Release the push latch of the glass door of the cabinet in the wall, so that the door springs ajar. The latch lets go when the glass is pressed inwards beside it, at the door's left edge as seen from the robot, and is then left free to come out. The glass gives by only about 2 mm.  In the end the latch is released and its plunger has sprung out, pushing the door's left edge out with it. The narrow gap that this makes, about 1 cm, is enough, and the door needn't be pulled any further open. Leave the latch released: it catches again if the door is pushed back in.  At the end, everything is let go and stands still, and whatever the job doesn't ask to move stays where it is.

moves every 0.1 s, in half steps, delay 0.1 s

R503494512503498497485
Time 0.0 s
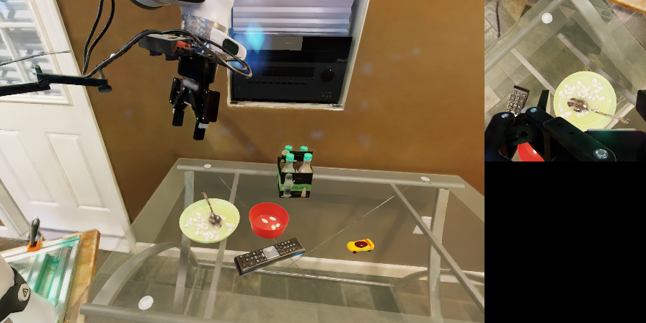C531 R469559367476595481436499577087e389473311

R508486525509496496485
R516472552520492489473
R521456575529488485484
R527438603539482481471
R529424621546480475480
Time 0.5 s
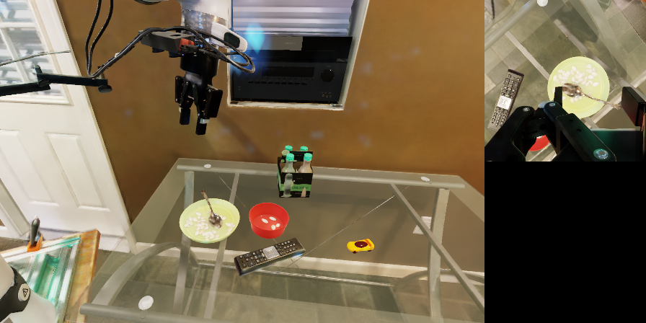C531 R472555376482598491432495573058e389473311

R531418630550478474471
R532416634551476472477
R532418634551476472472
R534420634551476472482
R532422634552476474471
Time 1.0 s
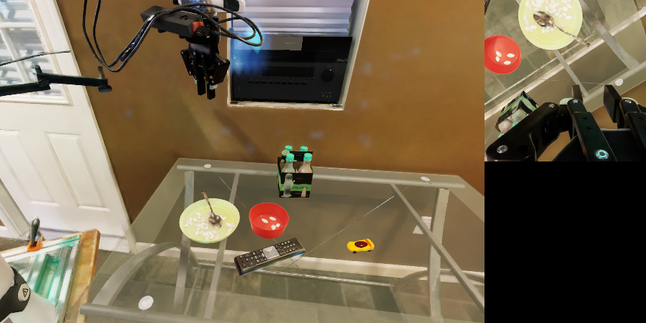C531 R479541402500598521422487561021e387473310

R535424636552476474479
R535426638552476474489
R537430639549476473500
R540434643549474473500
R541438647549474473500
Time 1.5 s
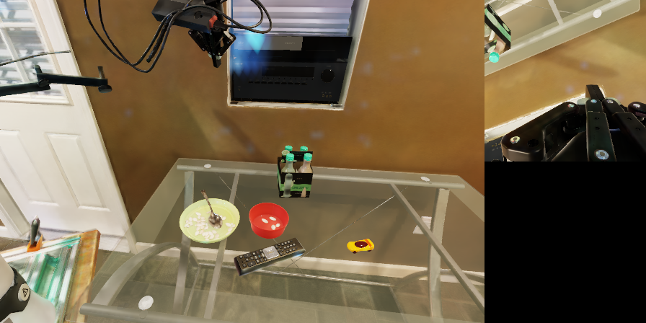C531 R485527427511585552412484544000e389473312

R542440650549476473500
R542442652549476473500
R541446657549476473500
R542450659551476470500
R541458653547478471500
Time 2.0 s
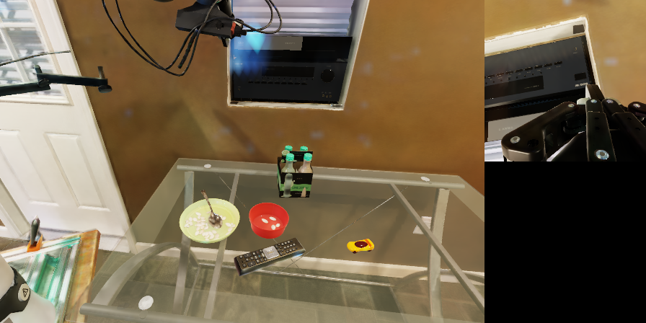C531 R490516453514561578404488526000e397475320

R541464647545480471500
R537472627538484477500
R533476611534486480500
R529482586525490484500
R525484566519492485500
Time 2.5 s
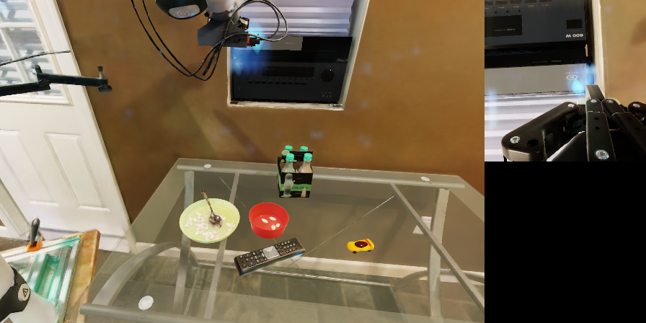C531 R494512474511540591401496514000e407479331

R519486541514496489500
R516486525508498492500
R511488514507500494500
R510490508
R508492506
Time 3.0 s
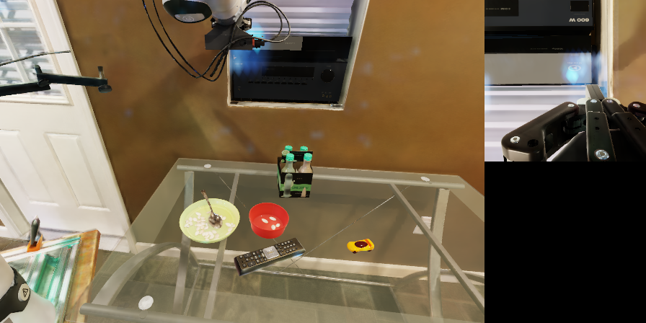C531 R495511479511536593401499512000e410482335

R507496505
R507498505
R507500503
R504500501
hold
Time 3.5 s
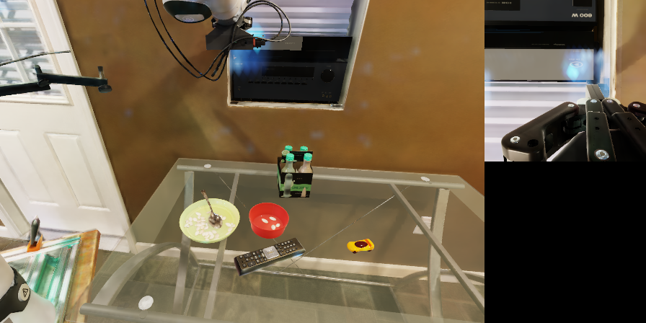C531 R496511480512534593401500512000e411482335

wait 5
R499500504
R498500511
R497500513
R498502519
R499502521
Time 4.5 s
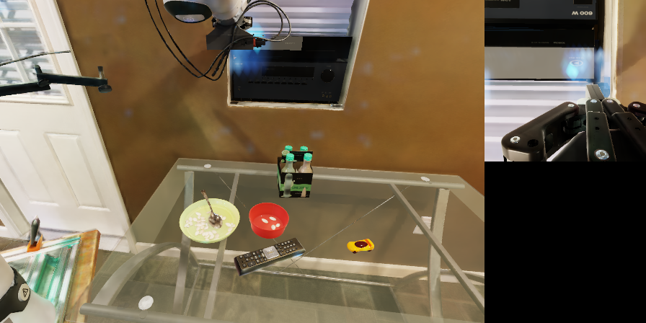C531 R496510481511533594401500512000e411483336

R501502522
R501502522
R499502525
R499504525
R498504527
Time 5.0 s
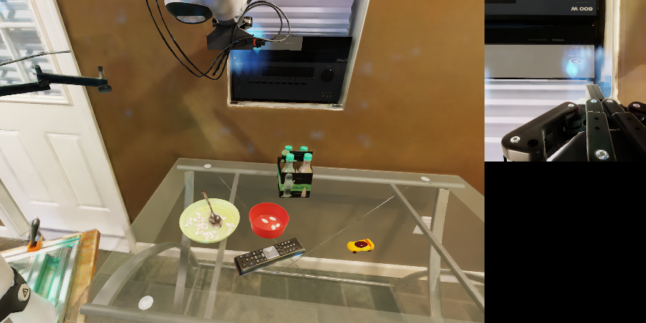C531 R496510484511532594401500512000e412484337

R500504527
R500504527
R502504526
R502504526
R502502526
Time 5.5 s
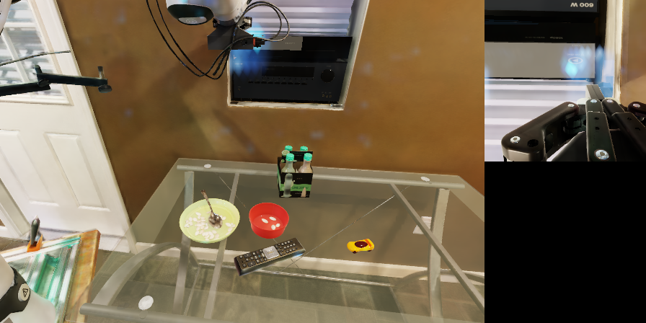C531 R496510487511532594401501511000e414485339

R502502526
R502502526
R502502528
R504502534
R502502538
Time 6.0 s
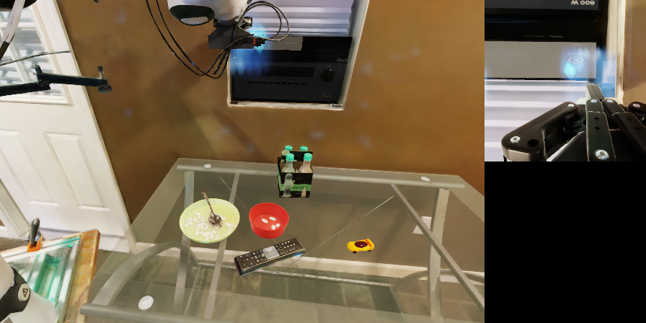C531 R496510488511533594401501511000e414486341

R500500500500500500500
hold
R500500498
hold
R495502485
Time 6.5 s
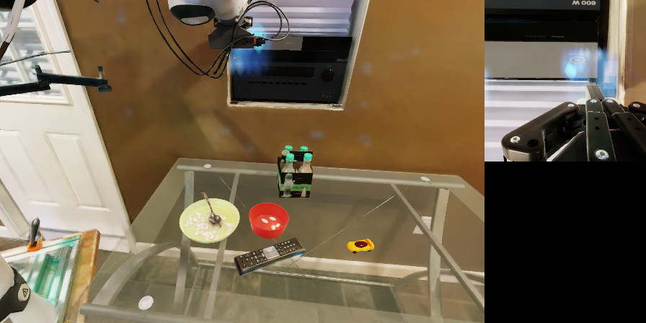C531 R496510488511533594401501512000e414486340

R491502471
R487498441498500500517
R482496418498498500517
R476496428496498501515
R467490425496496501540
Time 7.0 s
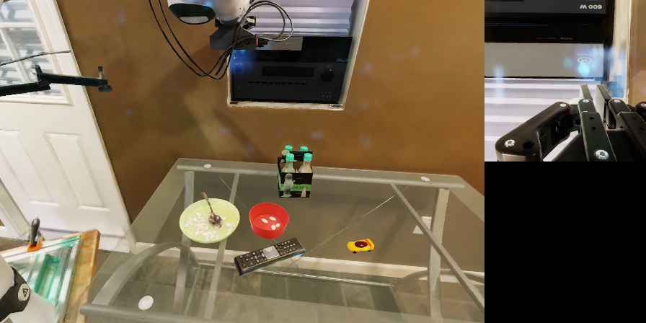C531 R499509481513532594401501513017e412484337

R463490426496496501540
R463492426496496501540
R469496433496496501540
R472498439496496501540
R474500446496496501539
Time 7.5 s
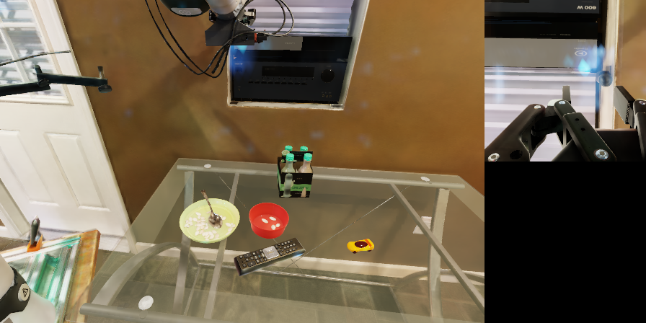C531 R496506473513532594401501514058e408480330

R475502452497496503529
R478502456497496503519
R478500458497496503510
R481502463497496503500
R481502463
